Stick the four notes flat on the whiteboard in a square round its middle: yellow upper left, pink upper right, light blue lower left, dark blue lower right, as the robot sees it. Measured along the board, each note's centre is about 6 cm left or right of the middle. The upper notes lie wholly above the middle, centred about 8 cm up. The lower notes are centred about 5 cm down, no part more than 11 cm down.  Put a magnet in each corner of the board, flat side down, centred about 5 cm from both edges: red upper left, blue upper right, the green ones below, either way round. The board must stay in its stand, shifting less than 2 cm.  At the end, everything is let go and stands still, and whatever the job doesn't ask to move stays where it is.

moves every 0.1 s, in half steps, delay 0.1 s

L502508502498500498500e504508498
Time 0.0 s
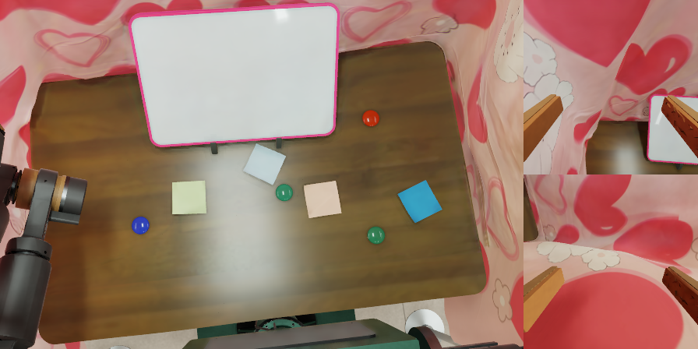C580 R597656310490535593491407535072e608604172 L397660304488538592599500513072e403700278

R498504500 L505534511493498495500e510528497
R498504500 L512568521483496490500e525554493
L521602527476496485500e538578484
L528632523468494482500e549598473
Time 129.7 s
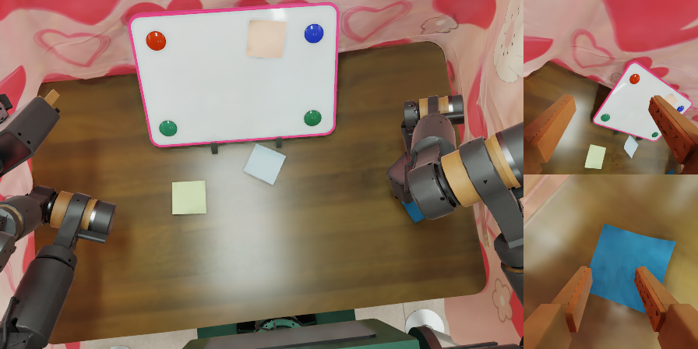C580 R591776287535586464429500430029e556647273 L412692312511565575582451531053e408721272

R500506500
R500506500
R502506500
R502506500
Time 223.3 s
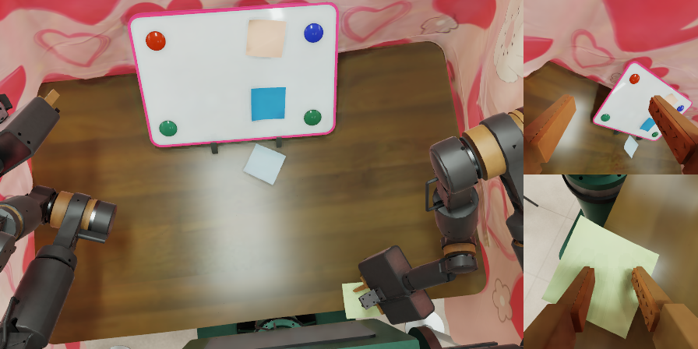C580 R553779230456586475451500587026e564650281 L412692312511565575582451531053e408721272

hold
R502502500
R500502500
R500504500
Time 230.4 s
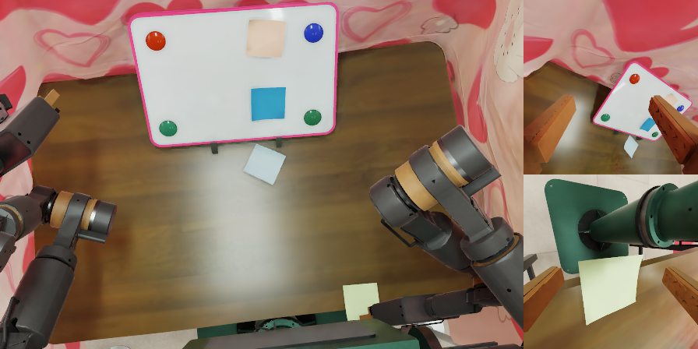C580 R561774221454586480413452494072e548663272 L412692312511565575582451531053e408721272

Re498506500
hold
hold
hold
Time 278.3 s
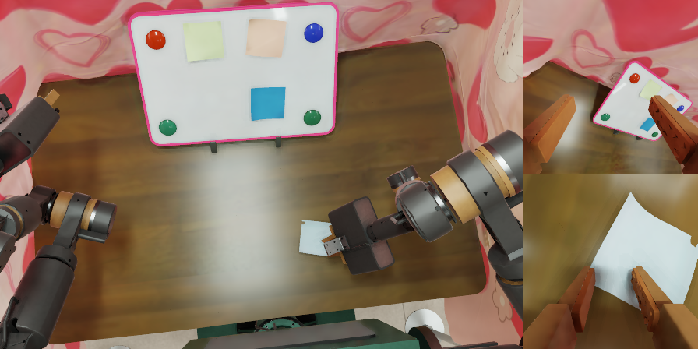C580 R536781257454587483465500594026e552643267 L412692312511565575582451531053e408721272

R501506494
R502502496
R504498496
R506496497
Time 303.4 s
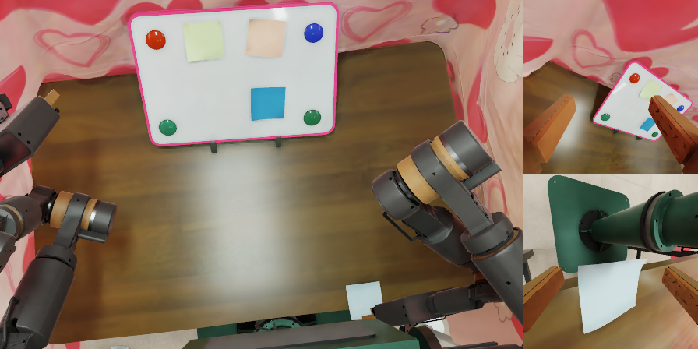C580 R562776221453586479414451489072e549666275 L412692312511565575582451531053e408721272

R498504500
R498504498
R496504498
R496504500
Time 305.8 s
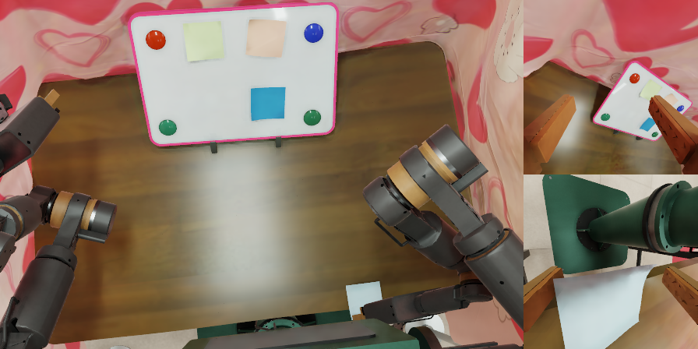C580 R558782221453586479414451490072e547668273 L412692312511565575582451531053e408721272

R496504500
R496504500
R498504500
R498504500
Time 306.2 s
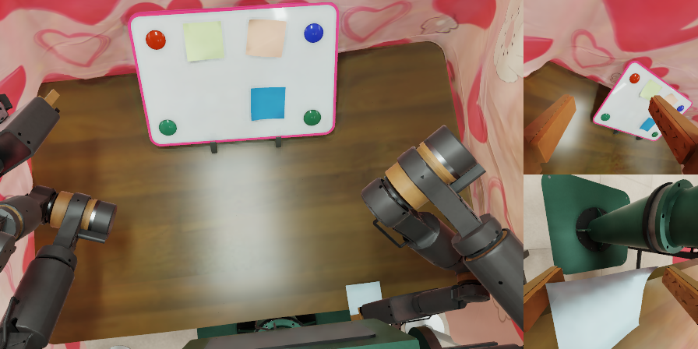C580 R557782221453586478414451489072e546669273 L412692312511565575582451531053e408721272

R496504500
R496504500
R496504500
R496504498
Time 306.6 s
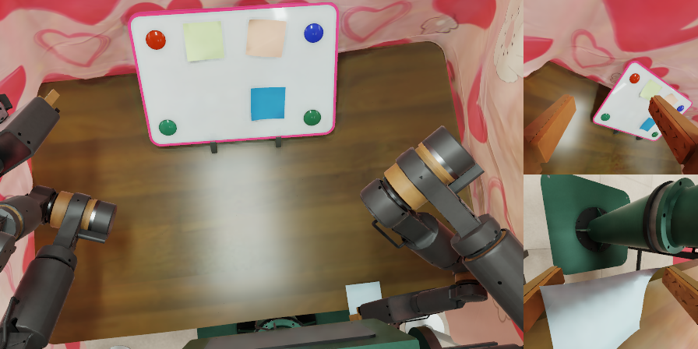C580 R556783221454586479414451489072e546669273 L412692312511565575582451531053e408721272

R496504498
R496506500
R496506500
hold
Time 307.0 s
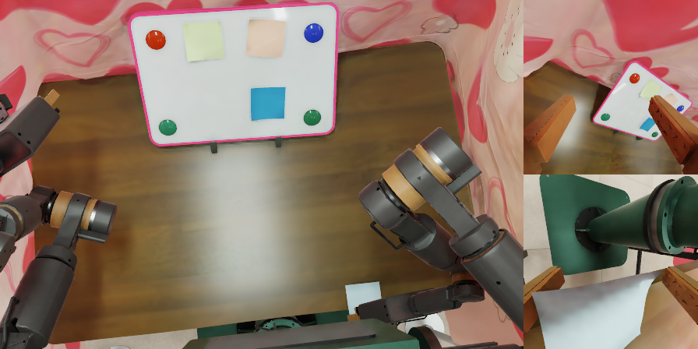C580 R556784221453586479414451489072e545669272 L412692312511565575582451531053e408721272

R500502500
R500504500500500496500
R498506500
R496506500500500498500
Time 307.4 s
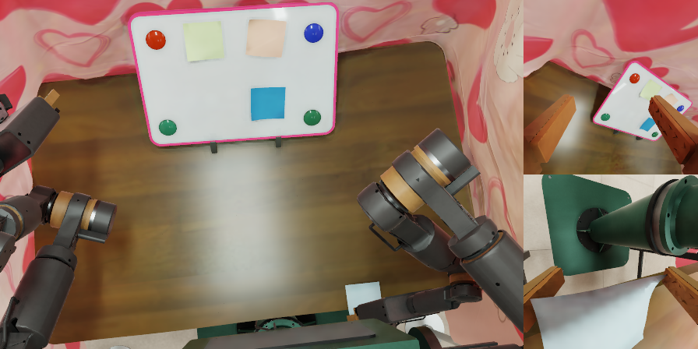C580 R555785220455587478413452489072e545668271 L412692312511565575582451531053e408721272

R500506500501500494500
R500504500501500490500
R502502500501500488500
R504502500502500486500
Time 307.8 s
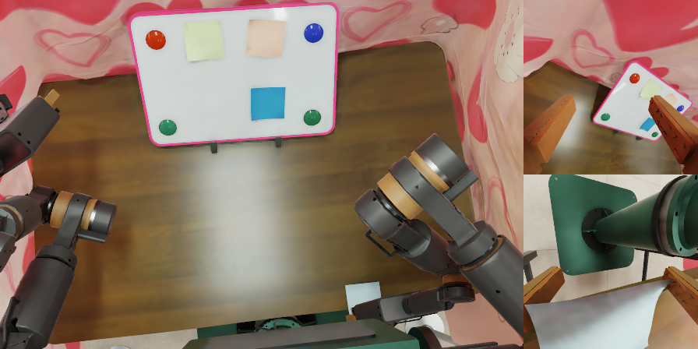C580 R556786220461590479410459489072e543664268 L412692312511565575582451531053e408721272

R504500502504500486500
R504498502503500488500
R502498500501500494500
R498498500500500500490
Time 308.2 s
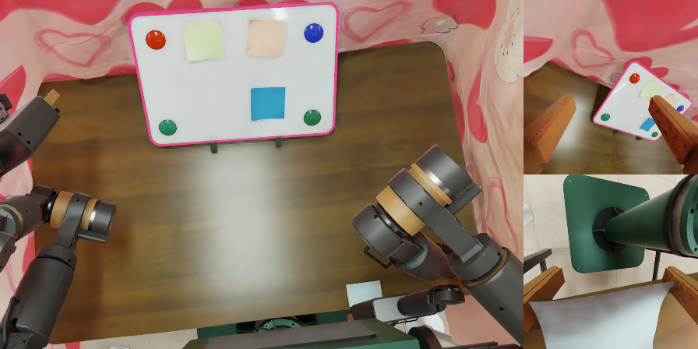C580 R557786221469593481406467489072e541658263 L412692312511565575582451531053e408721272

R500500500500500500490
R500502500500500500493
R500500500500500500493
R500500500500500500493
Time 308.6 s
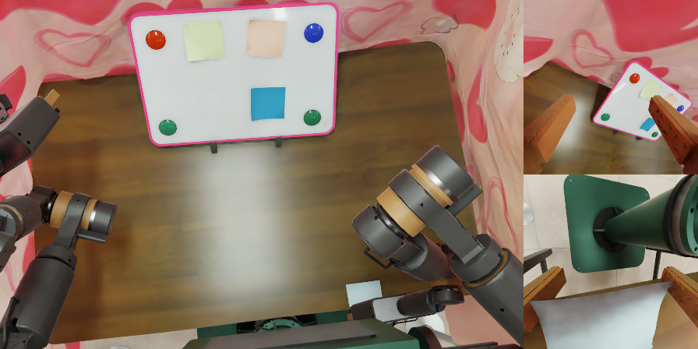C580 R557786221469593481406467489069e541657263 L412692312511565575582451531053e408721272

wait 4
R500496502
R498492502
R498486500
R500480500
R499472508
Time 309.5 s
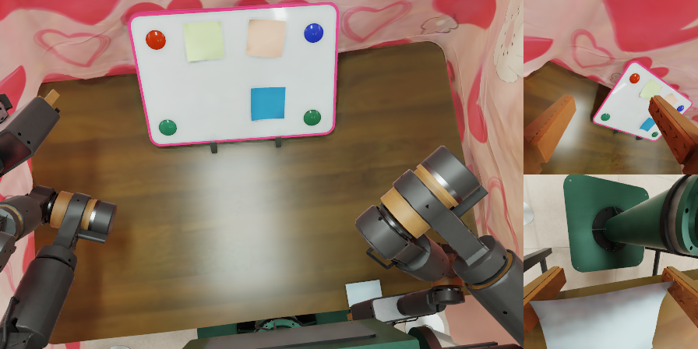C580 R557783221469593481406467489069e543652263 L412692312511565575582451531053e408721272

R498466518
R482450534
R466434546
R457428555
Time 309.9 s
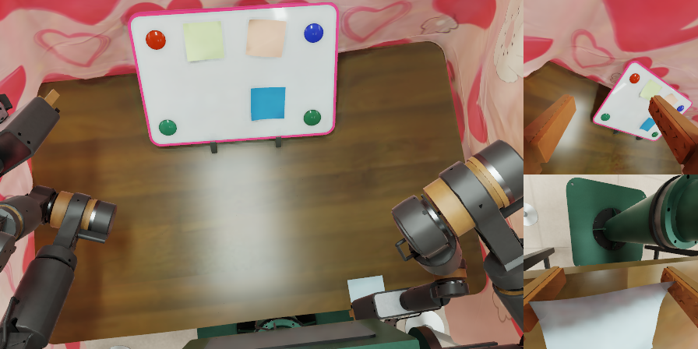C580 R555773226471593480406468489069e556637264 L412692312511565575582451531053e408721272

R457428555
R470458533
R485486508
Re509500507
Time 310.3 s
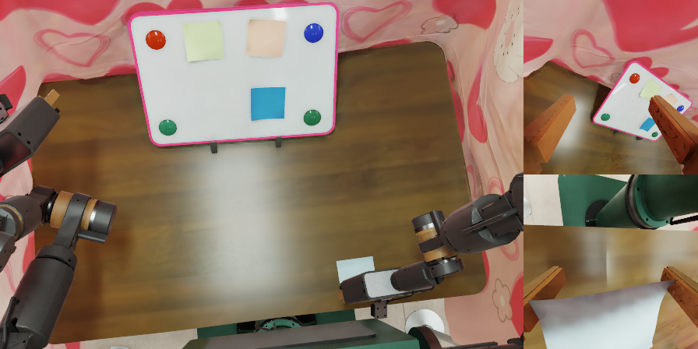C580 R549764234469593481406467489069e575622267 L412692312511565575582451531053e408721272

hold
hold
hold
hold
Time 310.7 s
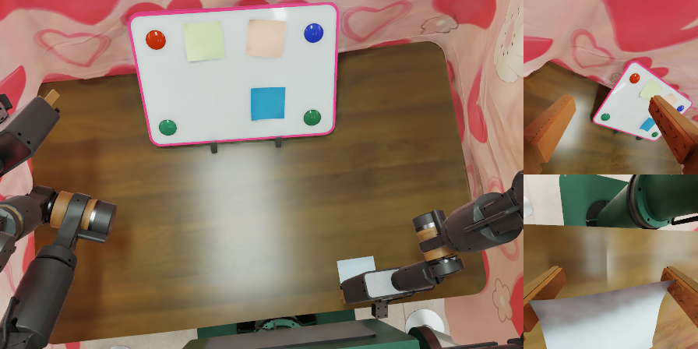C580 R549764234469593481406467489069e576623268 L412692312511565575582451531053e408721272

R497502506502498498490e504502504
R490508521506496499490e503506508
R475516541510494501490e497510510
R463522562514490502490e494516513
R446526580518488502490e492520517
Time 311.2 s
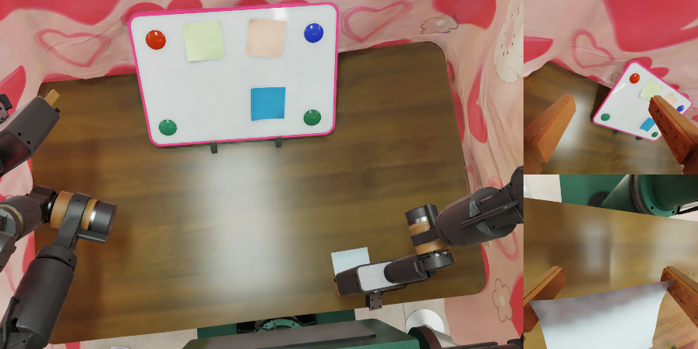C580 R544767242470595487407468482069e575625270 L412692312511565575582451531053e408721272

R433526593522488501490e492524519
R420522603524490501490e491528523
R407516610524490503490e489532525
R400510615524492503490e489536525
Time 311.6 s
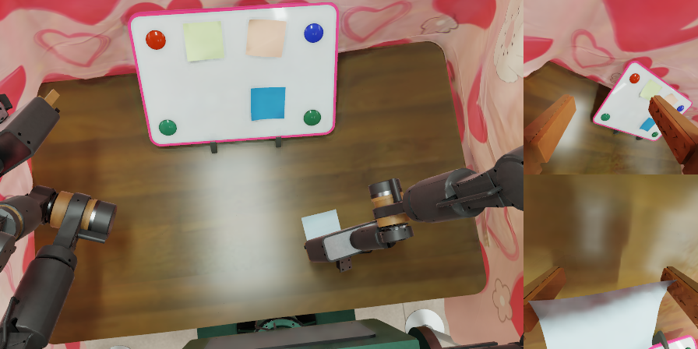C580 R528772265471596501409473468069e573630275 L412692312511565575582451531053e408721272

R394502617524494503490e485538522
R390494614520496502490e485540524
R393486608516500502490e487544525
R398478603514504502490e487546525
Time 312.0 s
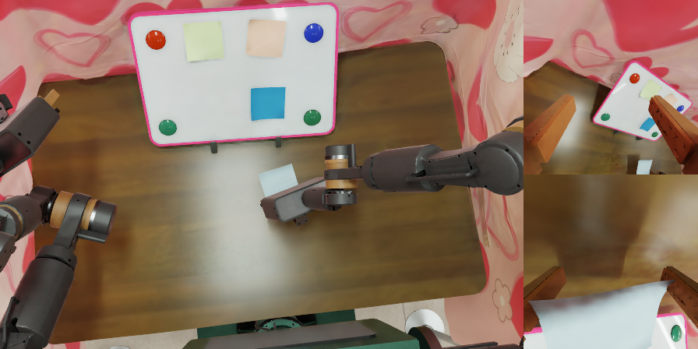C580 R505771290470594515410478461069e571639280 L412692312511565575582451531053e408721272

R404472596510506501490e489548523
R414470585504506502490e489548523
R426468582500508502490e490546519
R441468576496510502504e490544517
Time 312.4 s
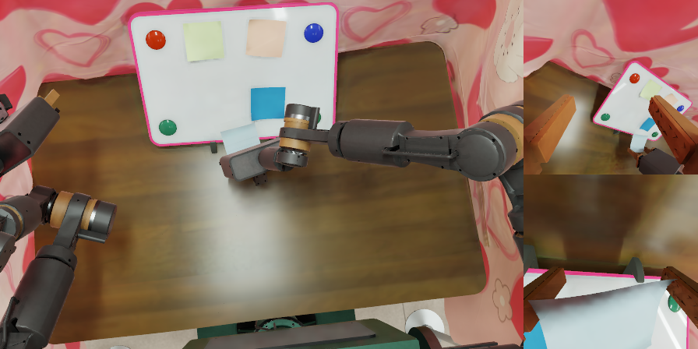C580 R487764310470593521409479465069e568649285 L412692312511565575582451531053e408721272

R450468567494510503490e492542515
R461472558492508503493e492540513
R472478549488508503494e493538511
R481482542488508503493e495534509
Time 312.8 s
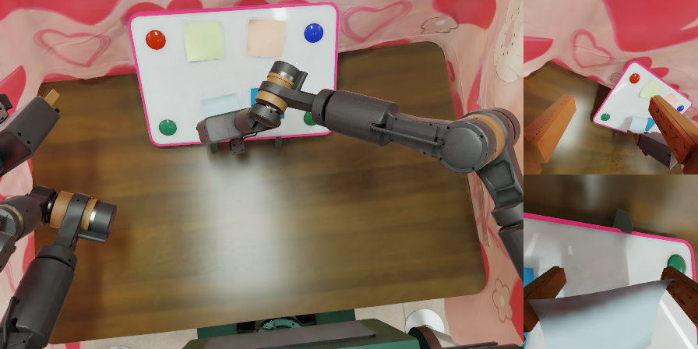C580 R478758322470594516407475472069e566657288 L412692312511565575582451531053e408721272

R486484535489506505490e495528507
R489488523491504505490e497522506
R496492516494502501504e498516504
R499496508e498510502
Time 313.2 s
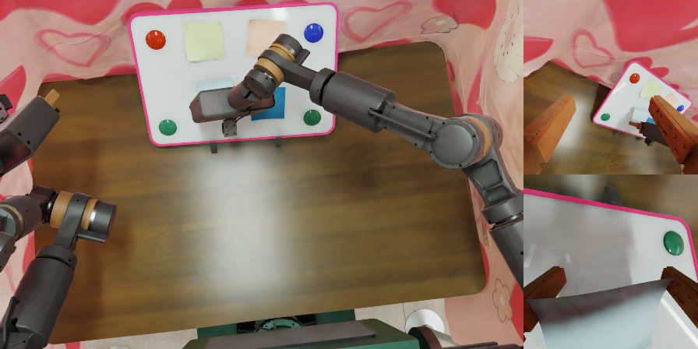C580 R476755327469594511407472477069e566662289 L412692312511565575582451531053e408721272

R498500504498502502490e500504502
hold
R502502500500500500504
hold
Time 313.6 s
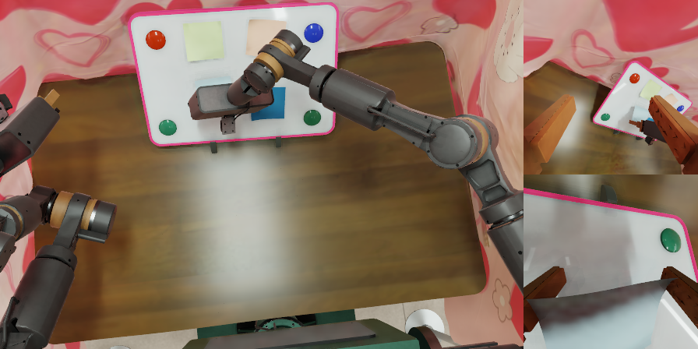C580 R475755328468594510407471478069e565663289 L412692312511565575582451531053e408721272

R502500500500500500490
hold
R500502502500500500504
R500504502
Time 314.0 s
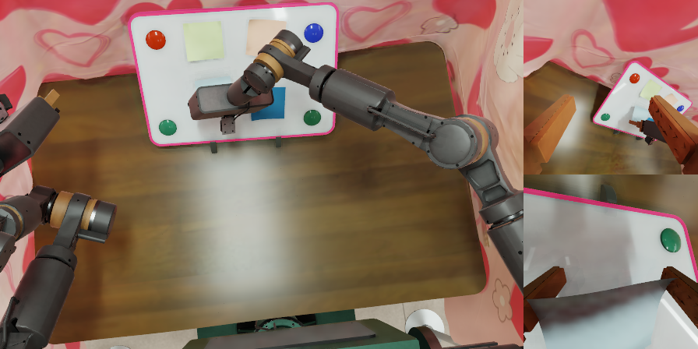C580 R475755327468594510407471478069e565663289 L412692312511565575582451531053e408721272

R500504502500498498490
R500504504
R499504506500500500504
R500504504
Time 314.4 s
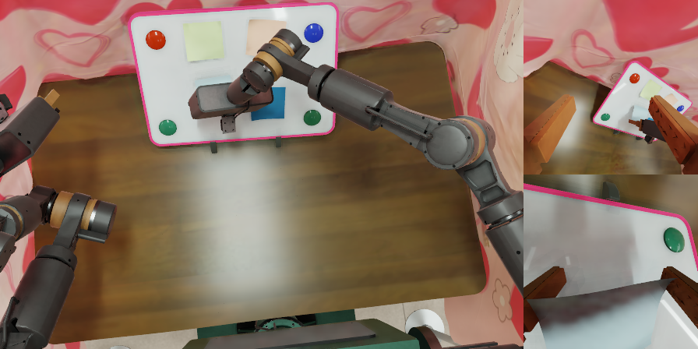C580 R475756328469594510407471477069e565664289 L412692312511565575582451531053e408721272

R500504504500500500490
R500504504
R500502502500500500504
R500502502
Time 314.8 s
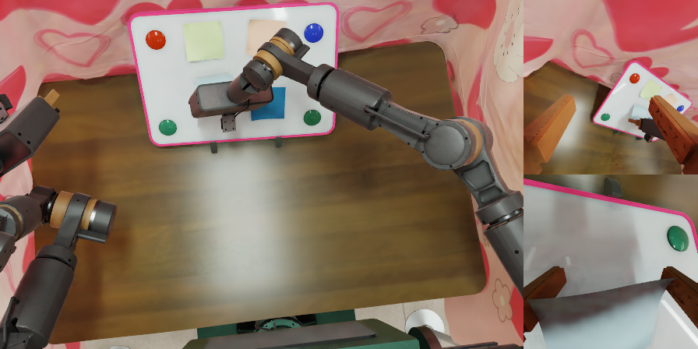C580 R475757329469594510407471478069e564665289 L412692312511565575582451531053e408721272

R500504504500500500490
R500504504
R500504502500500500504
R500500500
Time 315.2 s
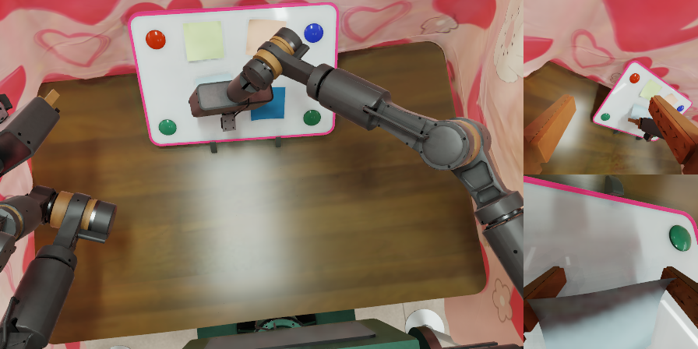C580 R475757330469594510407471478069e564666289 L412692312511565575582451531053e408721272

R500500500500500500490
hold
R500500500500500500504
R500500500500500500514
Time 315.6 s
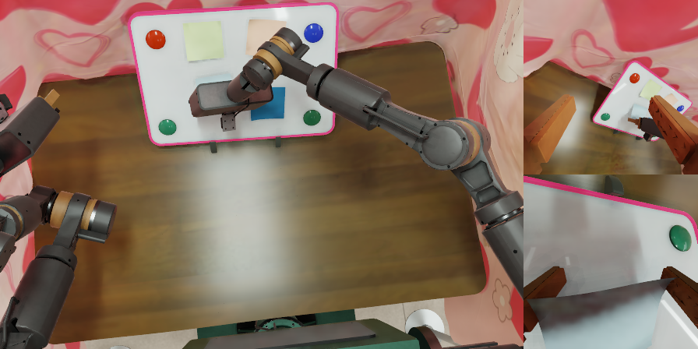C580 R475757330469594510407471478069e564666289 L412692312511565575582451531053e408721272

hold
hold
hold
hold
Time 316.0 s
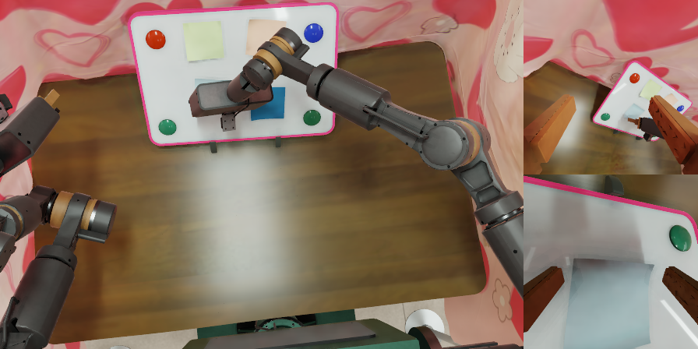C580 R475757330469594510407471478072e564666289 L412692312511565575582451531053e408721272

hold
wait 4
R500494496
R501486490
R502476484
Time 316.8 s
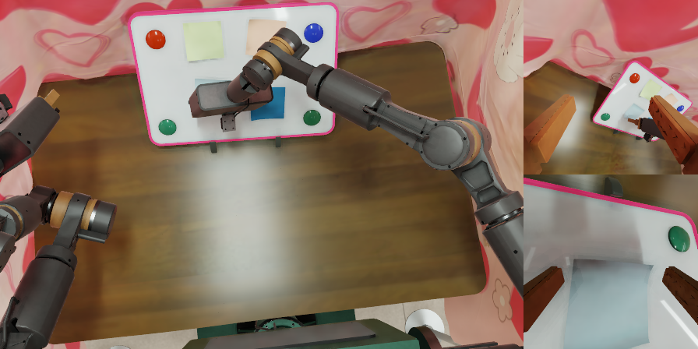C580 R475756328469595509407472477072e564665289 L412692312511565575582451531053e408721272

R502470480
R501482490
R500494498
hold
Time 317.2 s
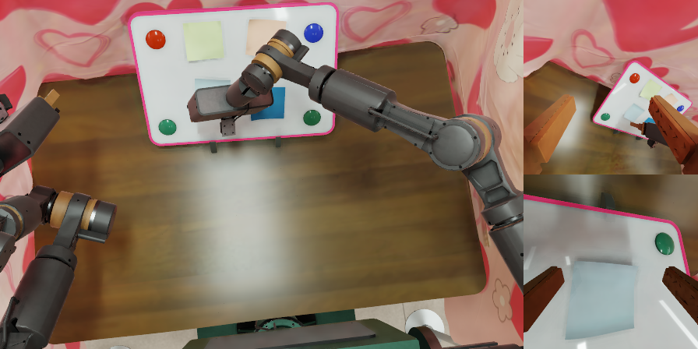C580 R475753326469595510407472477072e564660288 L412692312511565575582451531053e408721272

hold
R499498506507502495500e487496490
R502486520520508484500e461482469
R501470528531512479500e447474454
R495468522528510485500e456480461
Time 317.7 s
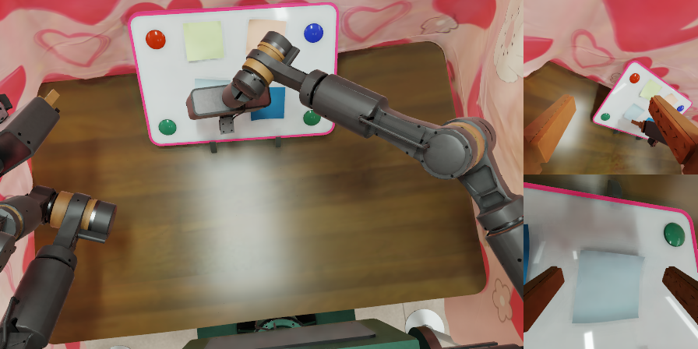C580 R476750330479595523403484480072e561658284 L412692312511565575582451531053e408721272

R497484510513504493500e480492482
hold
hold
hold
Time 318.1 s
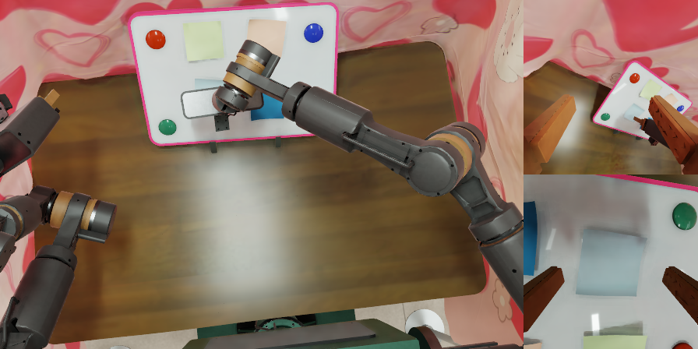C580 R476747331482594529403488481072e555656280 L412692312511565575582451531053e408721272

hold
R501502506504502498500e493504495
R501508522515508494500e478508485
R503508541529512489500e461512471
R496496548541514491500e452512460
R487484547543512495500e452512458
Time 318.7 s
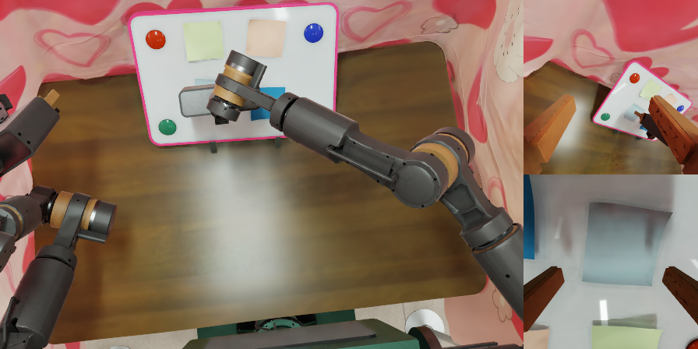C580 R477748340492586550401497489072e550658276 L412692312511565575582451531053e408721272

R480476536536506498500e460512463
R484480520524502499500e477506475
R491492505508500501500e491502491
hold
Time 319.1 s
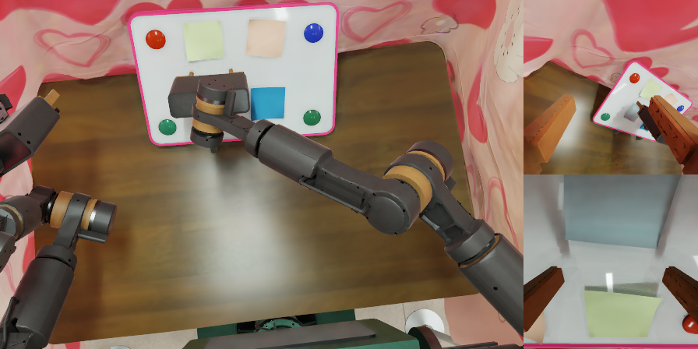C580 R473744345493576565400499491072e544660270 L412692312511565575582451531053e408721272

hold
hold
hold
R502502502500500500471
R500504504500500500471
